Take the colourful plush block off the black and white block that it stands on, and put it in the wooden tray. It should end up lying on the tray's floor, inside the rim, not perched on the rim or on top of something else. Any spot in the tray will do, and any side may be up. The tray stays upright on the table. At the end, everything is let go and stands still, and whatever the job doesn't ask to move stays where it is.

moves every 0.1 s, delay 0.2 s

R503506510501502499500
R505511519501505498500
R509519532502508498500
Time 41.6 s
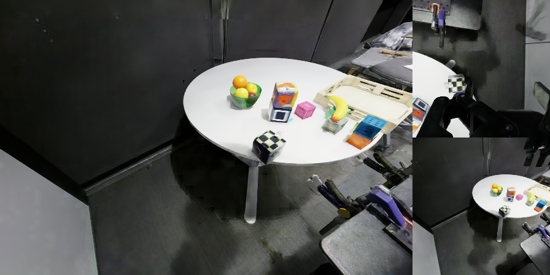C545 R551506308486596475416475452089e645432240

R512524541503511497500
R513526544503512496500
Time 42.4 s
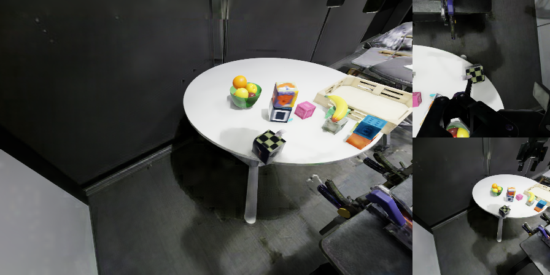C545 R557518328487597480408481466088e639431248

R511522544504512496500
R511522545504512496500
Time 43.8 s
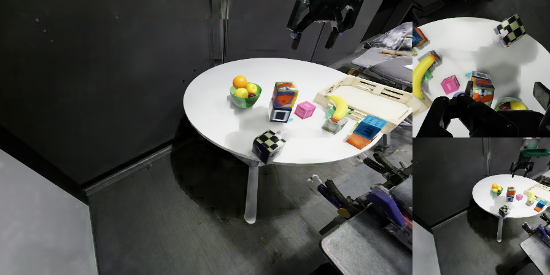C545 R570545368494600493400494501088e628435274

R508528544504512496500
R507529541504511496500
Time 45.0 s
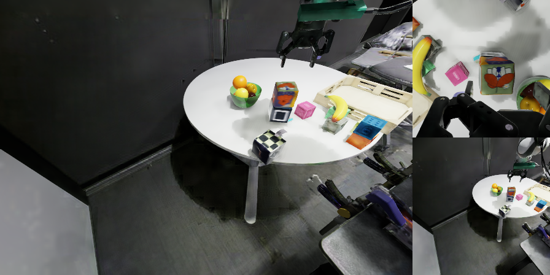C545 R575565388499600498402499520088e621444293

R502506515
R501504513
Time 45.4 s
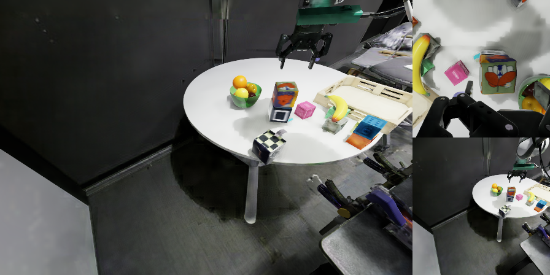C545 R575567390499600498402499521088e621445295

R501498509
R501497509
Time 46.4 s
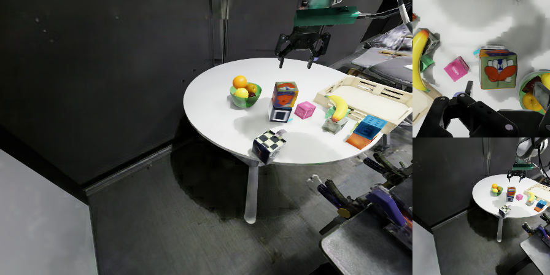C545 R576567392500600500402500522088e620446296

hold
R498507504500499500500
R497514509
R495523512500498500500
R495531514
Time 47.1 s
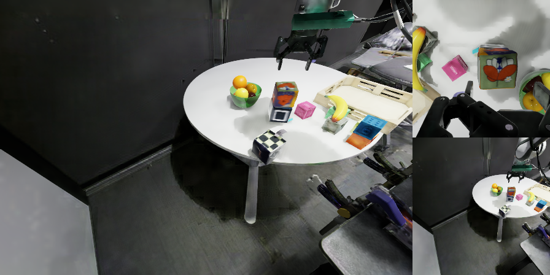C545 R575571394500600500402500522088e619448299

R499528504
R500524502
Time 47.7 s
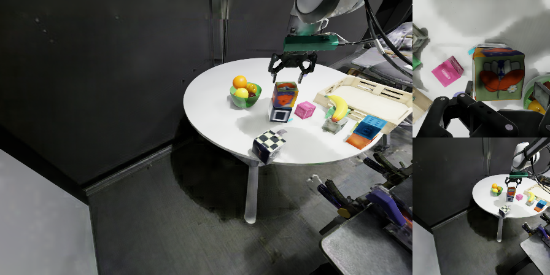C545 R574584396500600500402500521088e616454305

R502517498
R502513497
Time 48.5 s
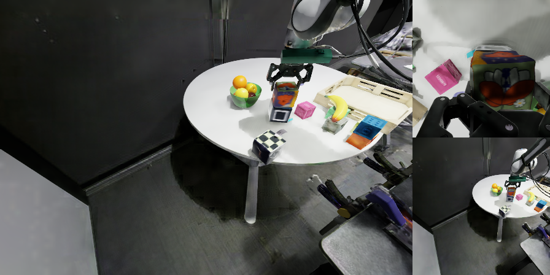C545 R574592396500600500402500522088e615457308

R504505495
R504502495
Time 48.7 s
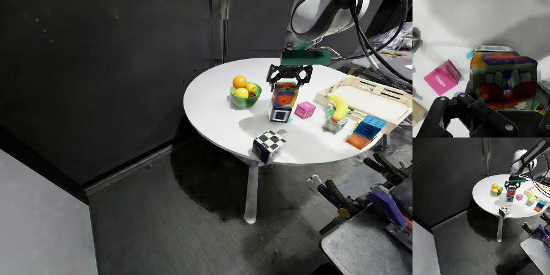C545 R574593396500600500402500522088e615458309

R504500495
R504500495
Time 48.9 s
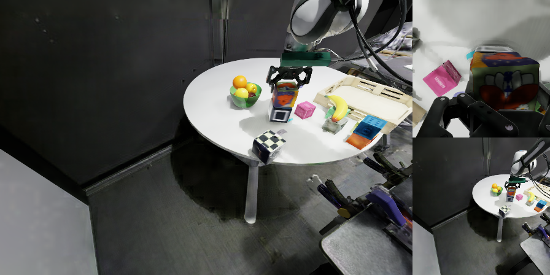C545 R574594396500600500402500522088e615458309

R504500495
R504500495
R503499495
R502498496
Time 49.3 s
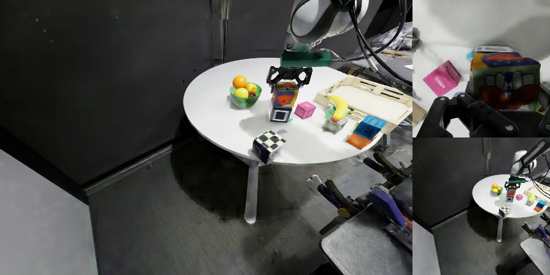C545 R575594395500600500402500522088e615458309

R501497497
R500496498
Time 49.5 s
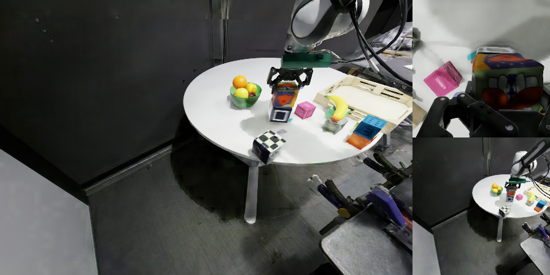C545 R575595395500600500402500521088e615458309

R500495498
R500496498
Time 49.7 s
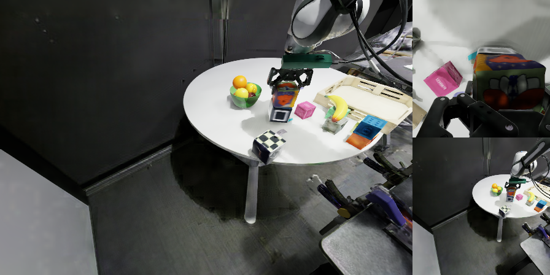C545 R575595395500600500402500520088e615458309

R500497498
R501498498
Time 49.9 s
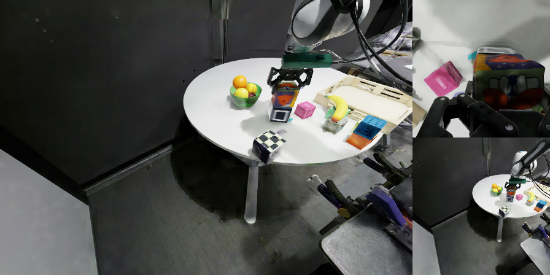C545 R575595395500600500402500520088e615458309

hold
hold
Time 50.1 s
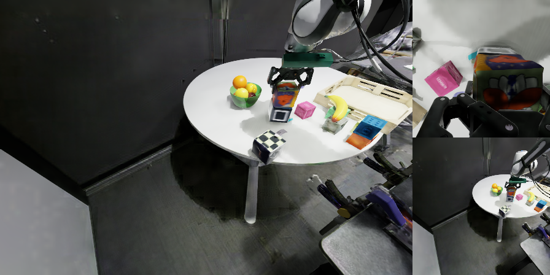C545 R575594394500600500402500520088e615457308

hold
hold
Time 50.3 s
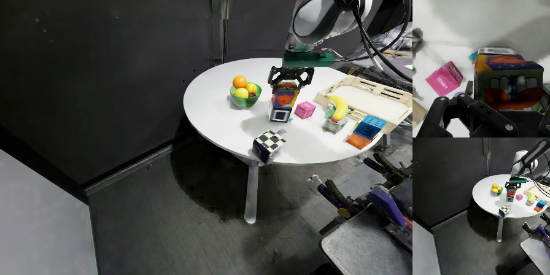C545 R575594394500600500402500520088e615457308

hold
R499501501500500500460
R499501501500500500460
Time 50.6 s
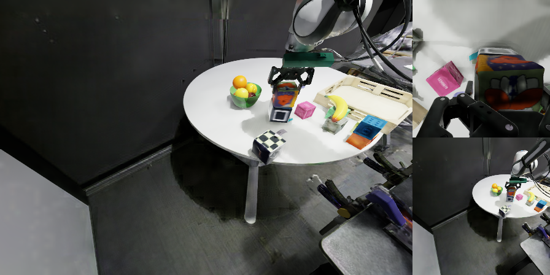C545 R576594394500600500402500520088e615457308

R499501501500500500460
R499501501500500500460
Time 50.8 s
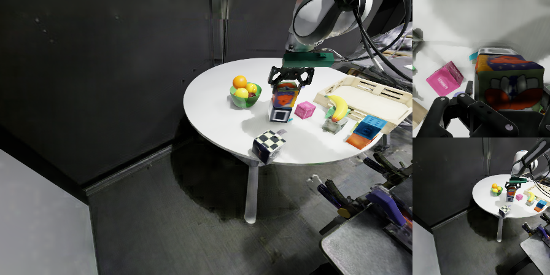C545 R576594394500600500402500520082e615457308

R499501501500500500460
R499501501500500500460
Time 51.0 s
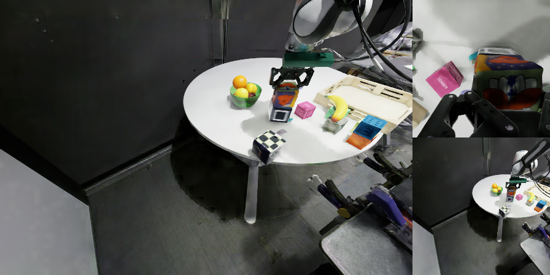C545 R575594394500600500402500520075e615457308

R499490501
R499479501
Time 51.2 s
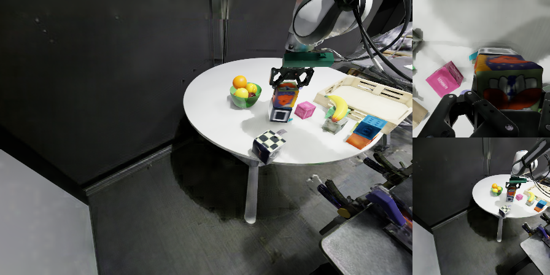C545 R575594394500600500402500520075e615457308

R503458501
R508439500
R523431501
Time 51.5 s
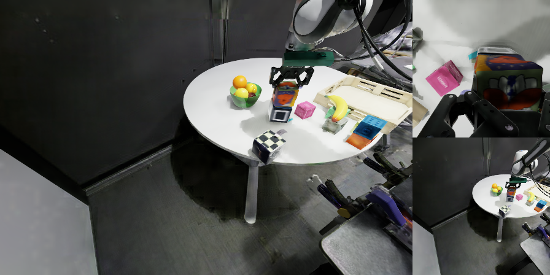C545 R575592395500600501402500520075e615456307

R536431501
R546450501
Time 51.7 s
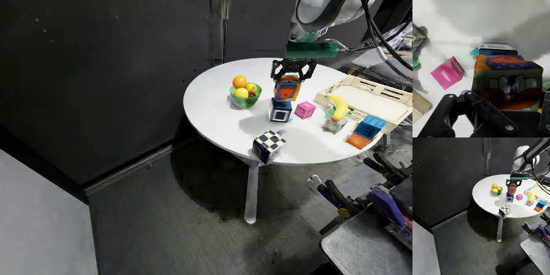C545 R576585396500600501402500520075e617453305

R551469499
R550484498
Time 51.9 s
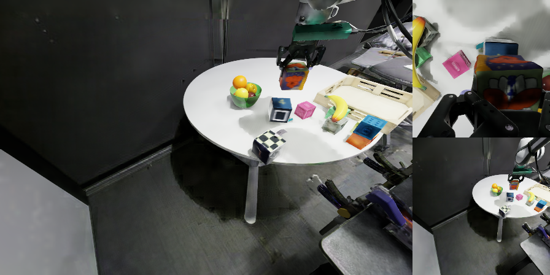C545 R581574397501600502402501519075e620449300

R548495498
R547498499
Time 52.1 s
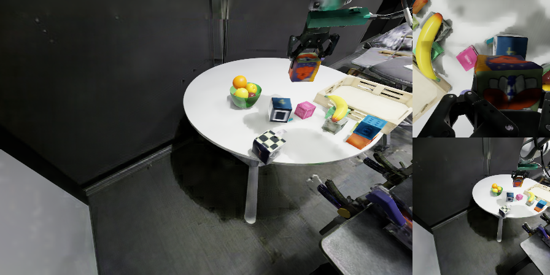C545 R589569398501600502402501519075e623446298

R545498501
R545497502
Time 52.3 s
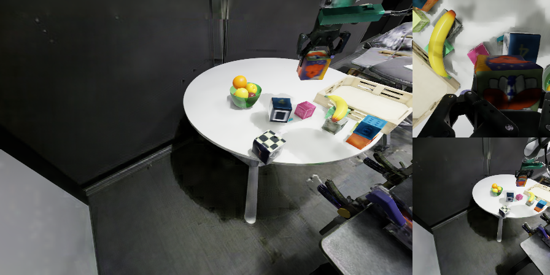C545 R597568398502600501402501519075e625445297

R545496503
R544496502
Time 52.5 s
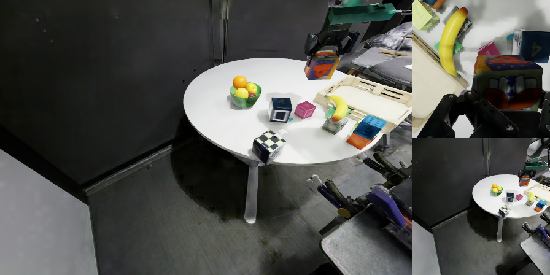C545 R604569399502600500402502519075e627445297

R544495503
R544496503
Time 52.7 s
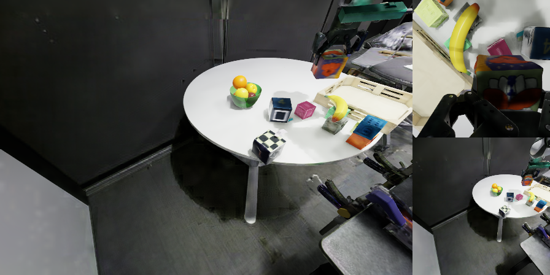C545 R612569400502600500402502519075e629444297

R544496504
R544496504
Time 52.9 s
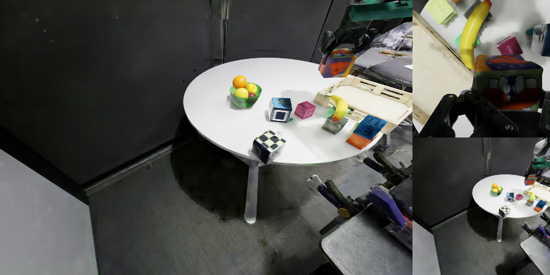C545 R619569400502600500402502519075e631444297

R544496504
R543496505
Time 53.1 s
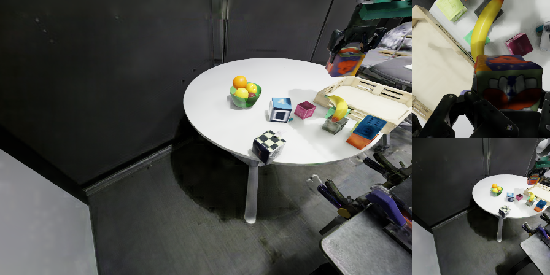C545 R626569401502600500402502519075e633444297

R544498505
R544499506
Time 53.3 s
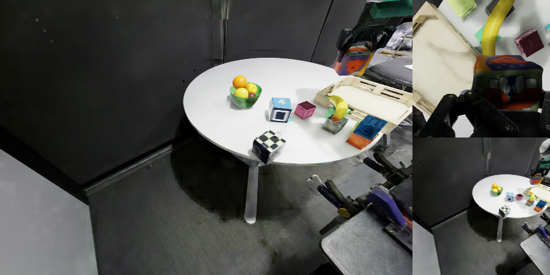C545 R634568402502600500402502519075e634444298

R543501508
R543506510
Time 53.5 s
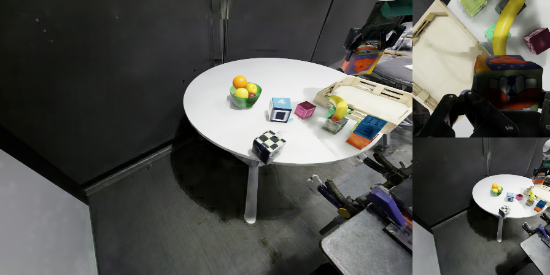C545 R641568402502600500402502519075e636444298

R542512512
R541517514
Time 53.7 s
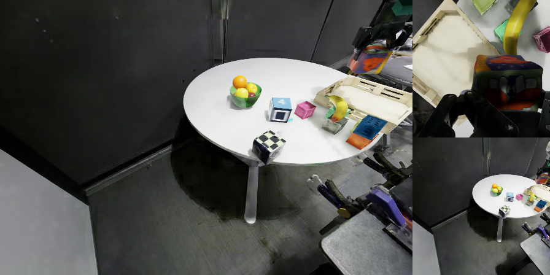C545 R648568402502600500402502519075e638444298

R539527516
R536534518
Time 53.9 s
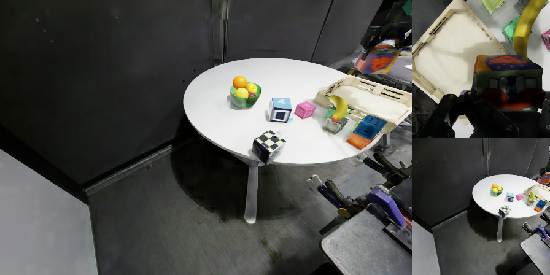C545 R655569401501600499402501519075e640444298

R534538519
R528544519
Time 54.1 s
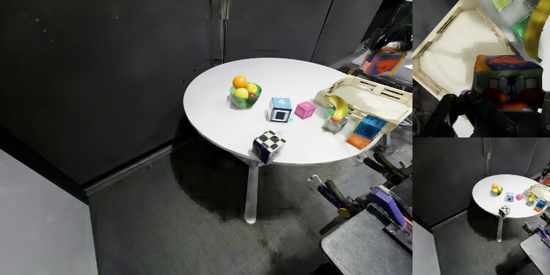C545 R661572401501600499402501520075e641445300

R523548519
R519550518
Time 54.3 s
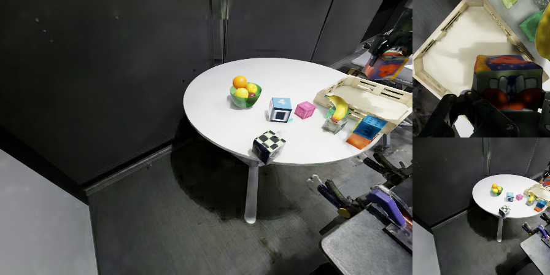C545 R666577402501600499402501520075e643448303

R513552517
R509554517
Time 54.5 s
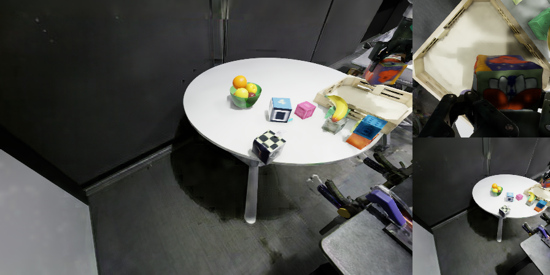C545 R669583402501600499402501520075e644451307

R505550516
R502546515
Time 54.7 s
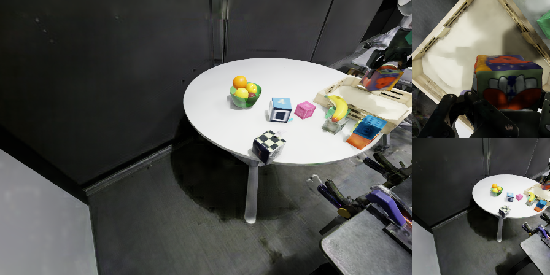C545 R671590403502600499402502520075e645454311

R500540515
R499533514
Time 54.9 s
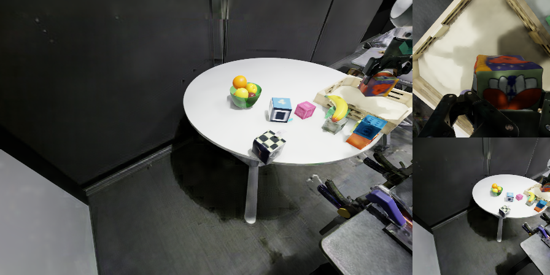C545 R672597403502600499402502519075e645458314

R499527514501501503490
R499523513501501503490
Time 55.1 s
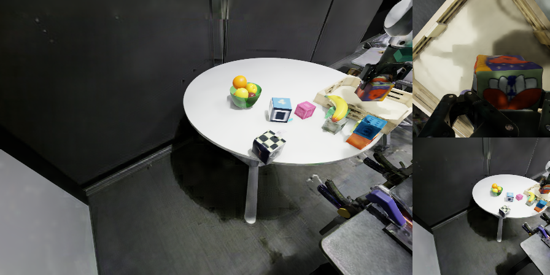C545 R673602403502600499402503519075e645461317

R499520513502501503490
R499518513502500503490
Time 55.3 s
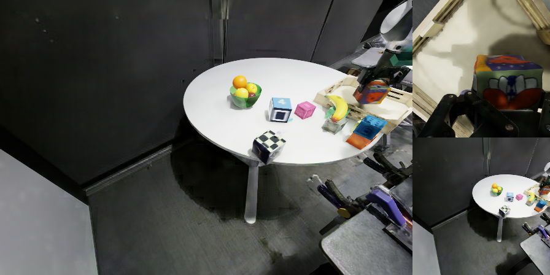C545 R673605403502600498402503519075e646463319

R498518512502500503490
R498518511502501503490
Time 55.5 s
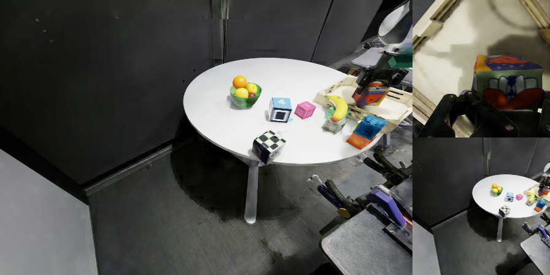C545 R673607403502600498402502519075e646464319

R498517512502501502490
R498516511
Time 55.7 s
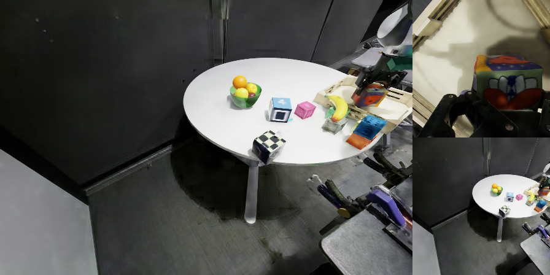C545 R673609404502600498402502519075e646465320

R498513511
R497510511501501503490
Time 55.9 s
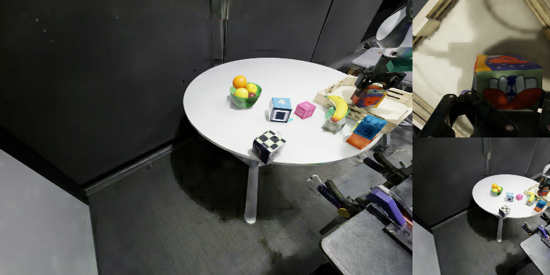C545 R673610404502600499402502519075e646466321

R497508511501501503490
R497508511501501503490
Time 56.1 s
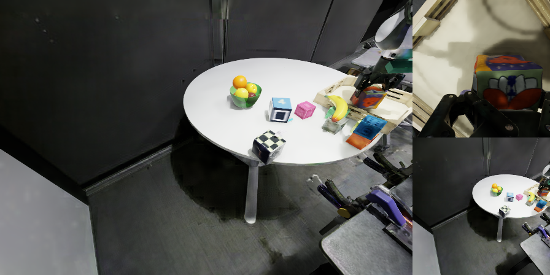C545 R673611404502600499402502519075e646467321

R498507509
R500506506
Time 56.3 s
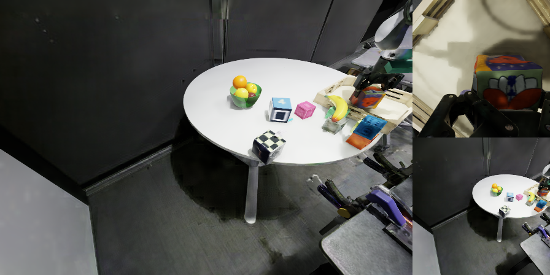C545 R673611405502600499402502519075e646467321

R500504503
hold
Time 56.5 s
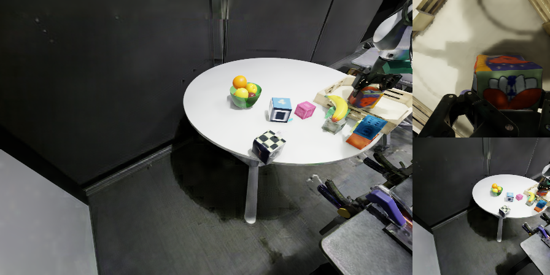C545 R672612406500600500402500520075e647468322

hold
R499500498
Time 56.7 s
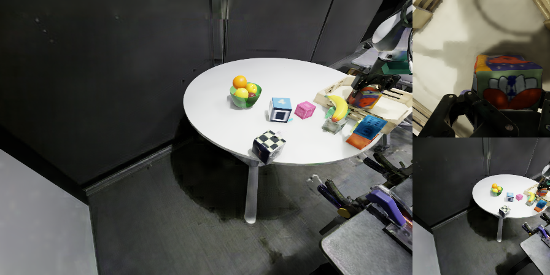C545 R673613407500600500402500520075e648469323

R499500498
R499500498
R499500498
R499500498
R499500498
R499500498
R499500498
R499500498
R499500498
R499500498
R499500498
R499500498
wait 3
R499499499500500500514
R499499499500500500514
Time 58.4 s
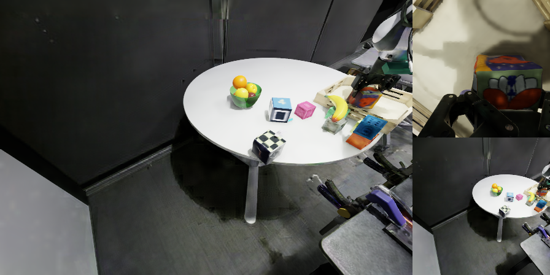C545 R673613407500600500402500520075e648469323

R499499499500500500514
R500499499500500500511
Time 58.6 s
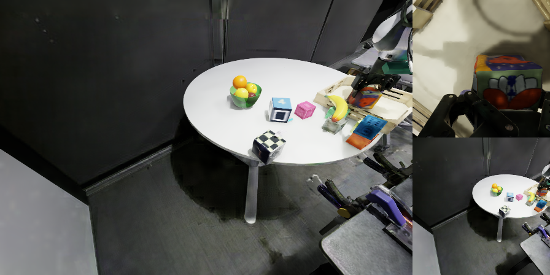C545 R673613407500600500402500520076e648469323

R502490502
R503482502
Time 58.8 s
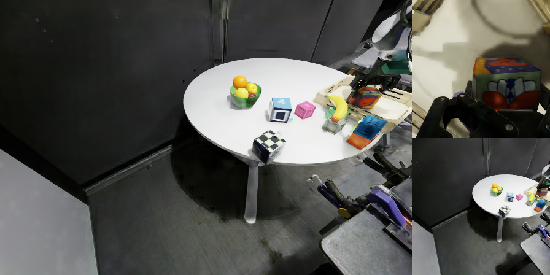C545 R672613406499600499402499520089e648469323

R503460502
R503439502
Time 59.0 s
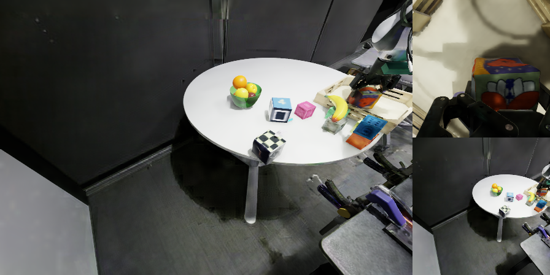C545 R672613406499600499402499520089e648469323

R503430500
R504429497
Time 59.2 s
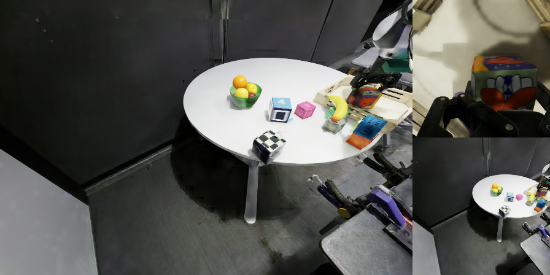C545 R671610407498600499402499520089e648468322

R504450493
R505471491501500497500
